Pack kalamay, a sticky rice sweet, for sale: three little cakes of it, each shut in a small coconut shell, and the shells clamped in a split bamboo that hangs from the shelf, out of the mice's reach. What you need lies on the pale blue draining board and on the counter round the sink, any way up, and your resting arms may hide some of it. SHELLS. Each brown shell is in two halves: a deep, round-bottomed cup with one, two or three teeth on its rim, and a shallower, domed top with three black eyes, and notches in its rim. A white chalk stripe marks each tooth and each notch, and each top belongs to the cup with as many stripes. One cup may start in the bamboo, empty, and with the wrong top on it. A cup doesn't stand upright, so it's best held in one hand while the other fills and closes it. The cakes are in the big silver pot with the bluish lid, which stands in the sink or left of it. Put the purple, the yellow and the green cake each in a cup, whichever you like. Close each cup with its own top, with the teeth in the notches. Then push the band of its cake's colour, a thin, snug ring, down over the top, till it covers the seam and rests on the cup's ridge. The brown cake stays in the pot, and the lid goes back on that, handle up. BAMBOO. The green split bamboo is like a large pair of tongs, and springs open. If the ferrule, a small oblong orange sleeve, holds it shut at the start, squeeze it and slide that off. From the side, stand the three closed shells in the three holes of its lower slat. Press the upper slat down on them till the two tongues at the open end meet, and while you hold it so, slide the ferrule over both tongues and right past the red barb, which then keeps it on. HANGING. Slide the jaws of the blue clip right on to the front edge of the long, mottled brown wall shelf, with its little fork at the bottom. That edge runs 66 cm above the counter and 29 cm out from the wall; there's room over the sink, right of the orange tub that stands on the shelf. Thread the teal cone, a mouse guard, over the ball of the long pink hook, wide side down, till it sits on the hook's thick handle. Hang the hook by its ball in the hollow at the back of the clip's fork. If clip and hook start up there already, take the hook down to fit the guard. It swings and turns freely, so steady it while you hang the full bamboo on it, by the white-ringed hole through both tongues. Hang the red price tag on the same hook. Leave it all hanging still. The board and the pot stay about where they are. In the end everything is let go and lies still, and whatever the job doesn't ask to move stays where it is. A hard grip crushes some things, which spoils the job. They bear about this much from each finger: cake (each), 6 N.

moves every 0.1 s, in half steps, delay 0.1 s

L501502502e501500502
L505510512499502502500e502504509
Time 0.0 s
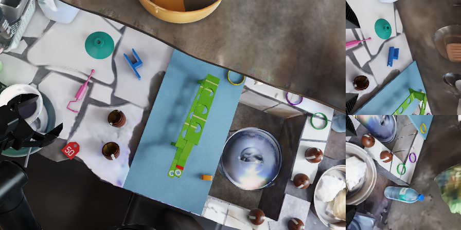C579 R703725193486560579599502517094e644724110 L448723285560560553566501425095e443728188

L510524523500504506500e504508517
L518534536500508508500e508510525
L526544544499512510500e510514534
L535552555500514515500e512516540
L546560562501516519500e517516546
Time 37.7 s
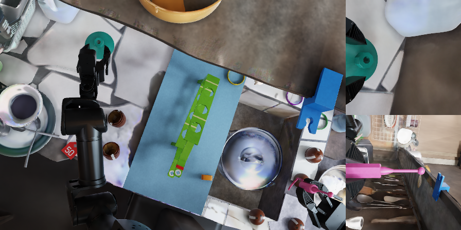C579 R610698234429470564568494573022e628736114 L466780350504553585600500495052e474745216

L503516521
L502514523
L502514523
L502512523
L500508515
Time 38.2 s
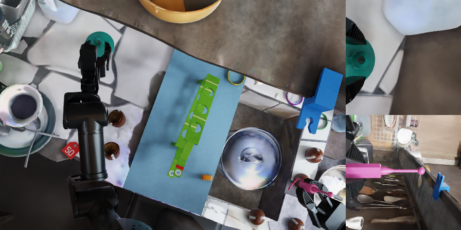C579 R610698234429470564568494573022e628736114 L467784356504553585600500495052e475744220

L501508513
L500508515
L502508517
L499504510500500500460
L501502504500500500460
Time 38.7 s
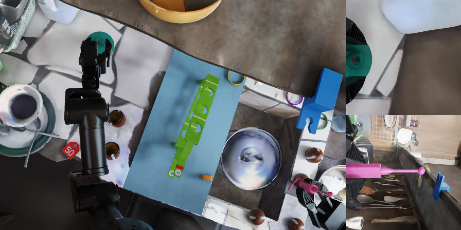C579 R610698234429470564568494573022e628736114 L467786359504553585600500495043e476743223

L499500502500500500460
L499498502500500500469
L500498500499500502469
L500498500499500502469
L500488500
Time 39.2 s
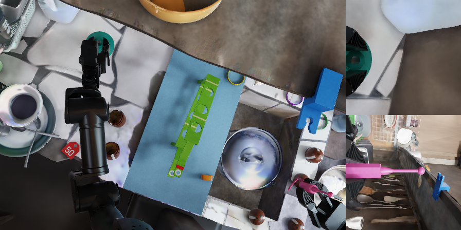C579 R610698234429470564568494573022e628736114 L467786359504553585600500495032e476743224

L499480502
L498472501
L498472501
L498470501
L498472501
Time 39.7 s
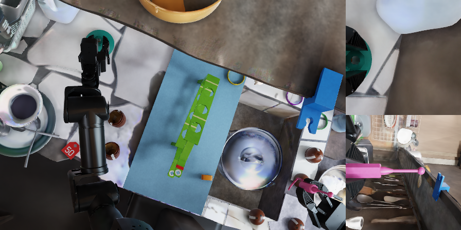C579 R610698234429470564568494573022e628736114 L467781359504554584600500495032e475743224

L498480501
L498490501
hold
hold
L511492499501502496490e501502498
L540474496504508486490e503504495
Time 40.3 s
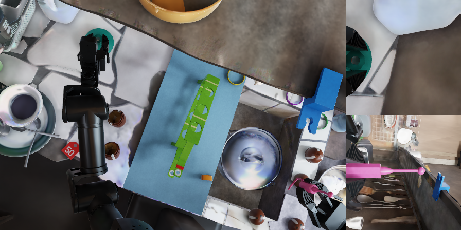C579 R610698234429470564568494573022e628736114 L468778359505553585600500495032e475743223

L581448490507518475490e504506491
L615420478509528465490e505508487
L642390463513536460490e506510483
L663364439515544458490e507510479
L673346407517552457490e508512477
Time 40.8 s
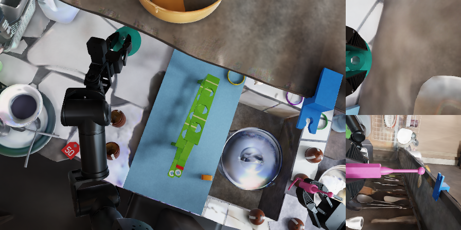C579 R610698234429470564568494573022e628736114 L500755351543538581589470466032e476745220

L673332374519560459490e508512475
L660336345518562463490e508510475
L641344324518562470490e508510477
L620368310518562478490e508510475
L596392314517556484490e507508479
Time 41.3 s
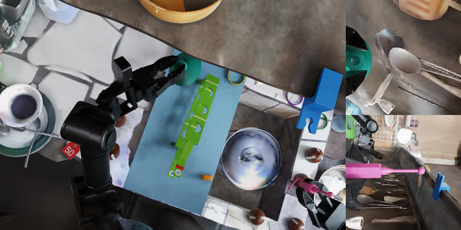C579 R610698234429470564568494573022e628736114 L540715310589507545543457421032e478747214

L572422335513546489490e505506481
L546450371510534494490e504506485
L525474422505520497490e503504490
L508490471502508499490e503502497
L502498494
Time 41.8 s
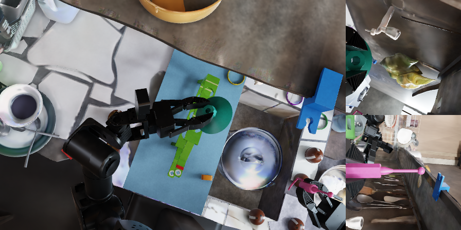C579 R610698234429470564568494573022e628736114 L551702282598499520518461410032e479748211

hold
hold
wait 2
L504496499e503500505
L517482496503504497490e508498517
L536462491506512493490e512494532
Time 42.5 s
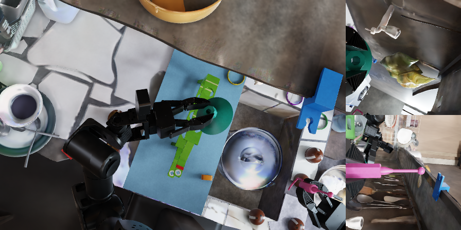C579 R610698234429470564568494573022e628736114 L552701282598498519517461409032e480748214

L555444487510516492490e518490550
L567428480513520491490e524484566
L578414469515526489490e529476578
L585404458517528490490e533466587
L591398443519532492490e535454596
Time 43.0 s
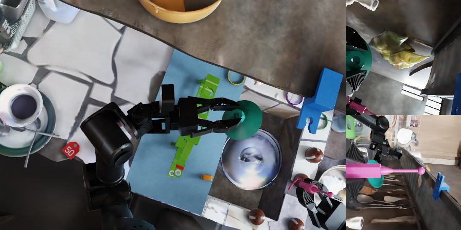C579 R610698234429470564568494573022e628736114 L570683275599489500497471404032e486742229

L591398429519534497490e538442601
L590402416522534502490e538428601
L587408405524534504490e539416597
L581422397523532508490e536406590
L575438395523528514490e532396583
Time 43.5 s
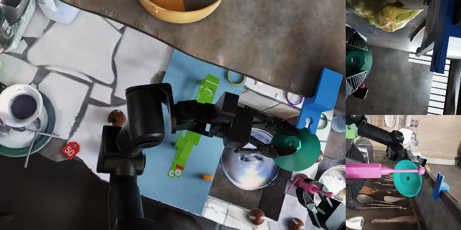C579 R610698234429470564568494573022e628736114 L592659253595493469468488406032e495724252

L568454398524524519490e530384576
L560470404523520523490e525378564
L553486415523514524490e520374551
L547500430524508527490e517374539
L541510445523502529490e511374528
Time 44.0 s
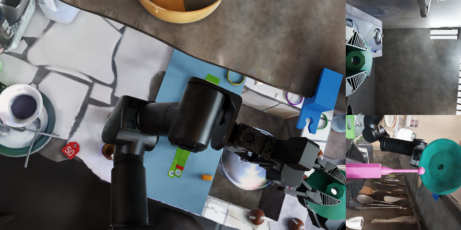C579 R610698234429470564568494573022e628736114 L607653230587519455455498411032e501696267

L535514462522496528490e506378516
L530518481520492526490e502386507
L524520494519490523490e498396499
L519518505515486522490e496406493
L515514514514484518490e495416488
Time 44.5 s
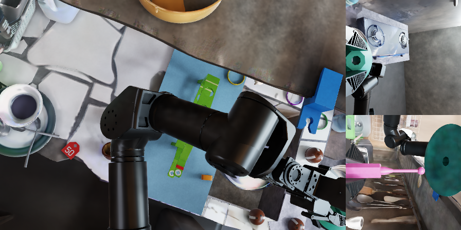C579 R610698234429470564568494573022e628736114 L613658224583545466461503408032e503669269

L511510520513484514490e493430488
L506506518512488511490e493444488
L504504516508490508490e497460489
L503500513503492505490e498476493
L500500506e499490498
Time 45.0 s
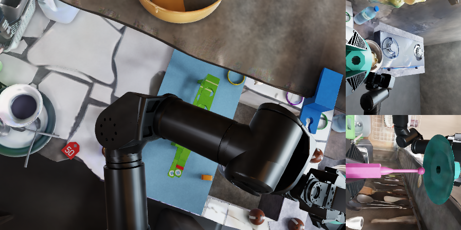C579 R610698234429470564568494573022e628736114 L615659227581555478469508405032e502656267

L501498504
hold
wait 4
L495512503
L492522506
L493518504
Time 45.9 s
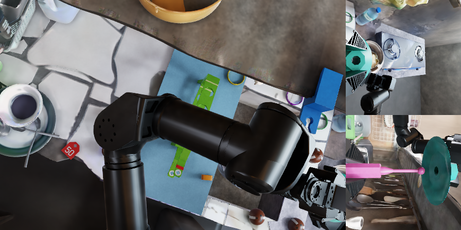C579 R610698234429470564568494573022e628736114 L614661228581555479470507405032e501656267

L496512501
L498510499
L499512502
L500510500
L500510500
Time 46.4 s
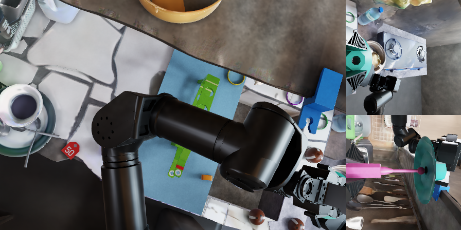C579 R610698234429470564568494573022e628736114 L614664229581555479470507405032e500659268

L499512502
L499512502
L500512500
R500488500 L500516500
R501476498 L499520502e491508502
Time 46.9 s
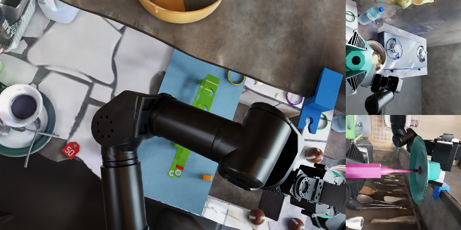C579 R610697234429470564568495573022e628736114 L614667229581555479470507405032e499662268

R501476498 L500518500e492506500
R501476498 L500520500
R499474498 L500522500
R499478498 L498520499
R499490498 L499520502
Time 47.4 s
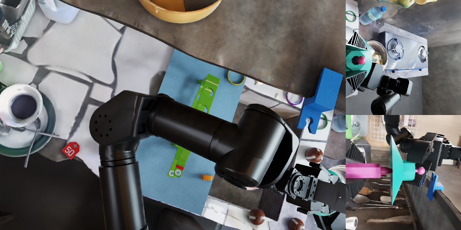C579 R610691233429470564568495573022e630735115 L614671229581555479470507405032e498664269

L499522502
L498518499
L501508498502502501516
L500502500502500501516
L501502498500500500514
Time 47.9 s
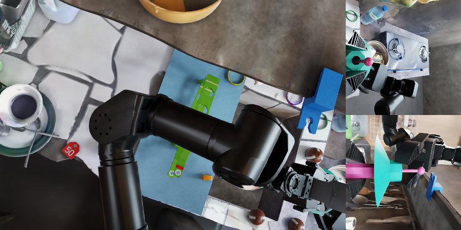C579 R610691233429470564568494573022e631735115 L614674230581555479470508405041e497666269

L501502498500500500506
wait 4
L493496502
L487492503
L484488504
L487488503
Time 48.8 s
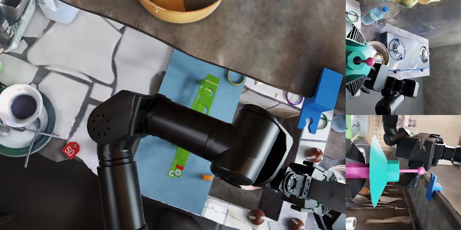C579 R610691233429470564568494573022e631735114 L612673230581555479470508405046e496666269

Re509494498 L487490501
Re509494496 L487490501
L489492501
L491492502
L490494499
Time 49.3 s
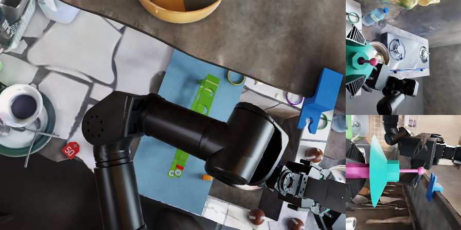C579 R610690233429470564568494573022e632734114 L610672231581555479470508405046e494665269

L492492500
L494494500
L494494500
L491494502
L492494500
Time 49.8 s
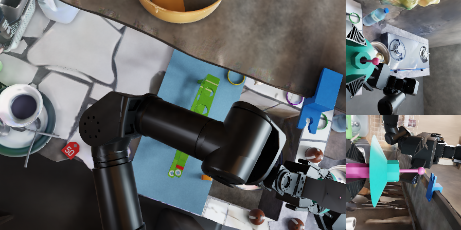C579 R610690233429470564568494573022e632734114 L608671231581555479470508405046e492665269

L494494500
L494494500
L492492500
L492492500
L493494502
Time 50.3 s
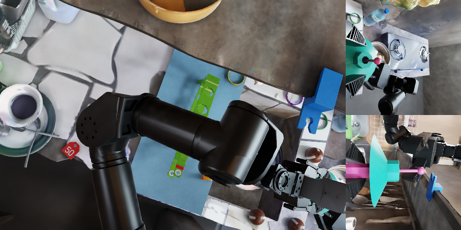C579 R610690233429470564568494573022e632734114 L607670232581555479470508405046e491664269

L493494502
L494494500
L496496501
hold
hold
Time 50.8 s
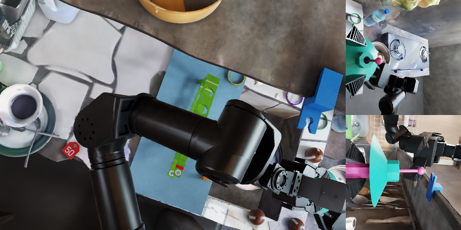C579 R610690233429470564568494573022e632734114 L606669232581555479470508405046e489664268

hold
L497508526508494500500e490500499
L490530584530480497500e466502495
L479540627544468497500e447504490
L478532602537474499500e455502490
L487516542516488500500e481500495
L496504507
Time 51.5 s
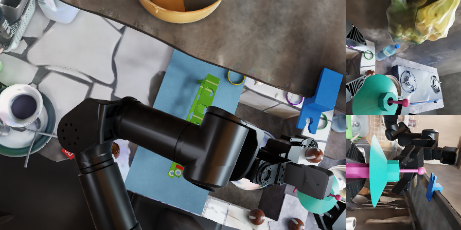C579 R610690233429470564568494573022e632734114 L602675253583555509488533406046e482665267

hold
hold
hold
L509514506498500501500e505508503
L527554524491496504500e518526509
L551614544483492510500e538552514
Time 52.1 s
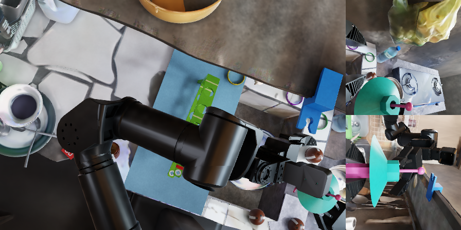C579 R610690233429470564568494573022e632734114 L605679255583555509489531406046e485669268

L565682552478488519500e556578517
L566740542475488524500e565598511
L553786518478490529500e566616501
L533812486481494534500e565624488
L512812445485500533500e562624475
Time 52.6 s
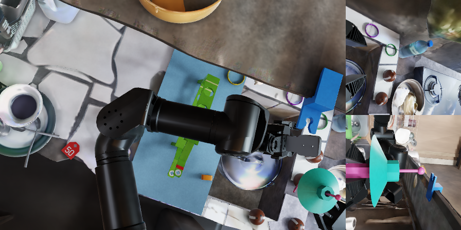C579 R610690233429470564568494573022e632734114 L619738264569572506494514401046e497690268

L490788421490504530500e550614466
L477744407495508528500e541598461
L475682415497508520500e530576464
L482606442497506512500e517546475
L490544477e507518489
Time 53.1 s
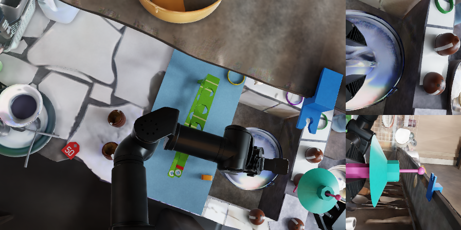C579 R610690233429470564568494573022e632734114 L615791246554584500487508401046e507712262

L501508496
hold
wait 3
L501500502503500505500e509506496
L501502502504496516500e533516486
L501496496503494521500e552524476
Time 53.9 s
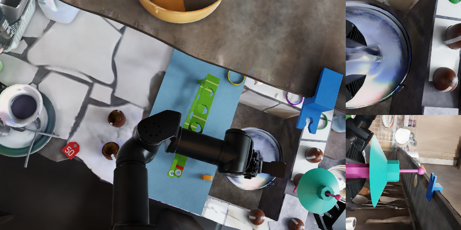C579 R610690233429470564568494573022e632734114 L615792246549587502487510401046e510714260

L498494491499496518500e543522478
L499496496500498508500e520512489
hold
hold
hold
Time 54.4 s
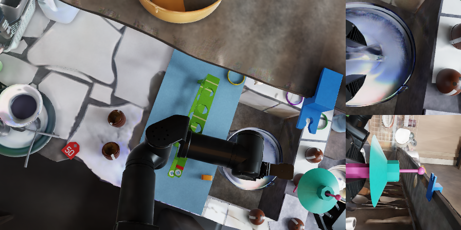C579 R610690233429470564568494573022e632734114 L615792245542591503488509401046e516717257

hold
hold
hold
L504510507500502500500
L509520513500506500500
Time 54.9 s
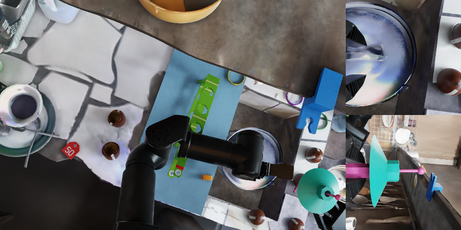C579 R610690233429470564568494573022e632734114 L615792245542591503488508401046e516717257

L505516512
L506518508502504501500
L511522507
L505518505
L505518503
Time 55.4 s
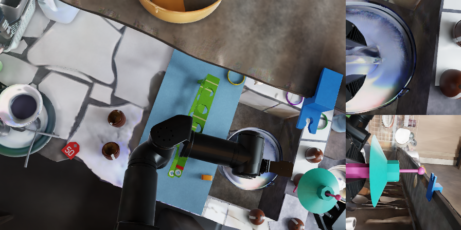C579 R610690233429470564568494573022e632734114 L617797247542591502485509402046e518716257

L510522503
L508522500
L502512499499502502460
L500504500499502502460
L499500502500500500463
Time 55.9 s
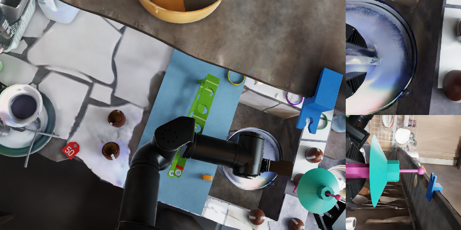C579 R610690233429470564568494573022e632734114 L619800247541591501484508402018e520717256

L499500504500500500482
L499500502500500500487
L499500502500500500487
L499500502500500500487
L499488502
L499478502
L502468501
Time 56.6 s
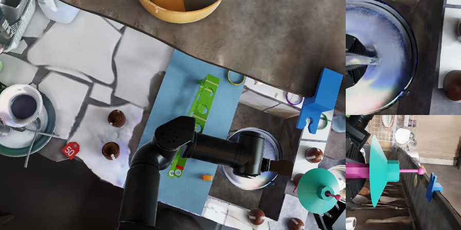C579 R610690233429470564568494573022e632734114 L618799248541591501484508402014e520716256

L504466499
L504468501
L504468501
L504468501
L504466499
